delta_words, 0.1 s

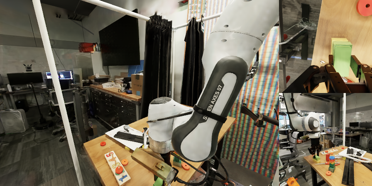R 70 457 361, 0 100 0, -76 0 65, 31. Camera 511, -1 24 97, 100 3 0

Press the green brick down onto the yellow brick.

R right 1 down 1 tipaway 0 close 31
